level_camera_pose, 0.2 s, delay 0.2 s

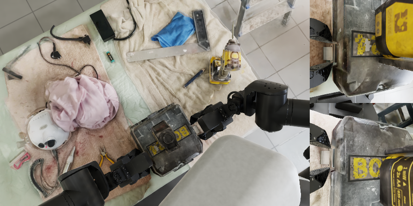R 151 1054 102, -43 87 -24, -51 -1 86, 42. L -39 1054 -8, 42 87 26, 50 2 -87, 42. Camera 1076, 0 98 19, 100 0 0
R538763275457587476449499586042 L490763248542587526550502413042

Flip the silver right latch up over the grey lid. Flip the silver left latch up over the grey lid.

R539764276436568464450499586043 L489765246562569537551501414043
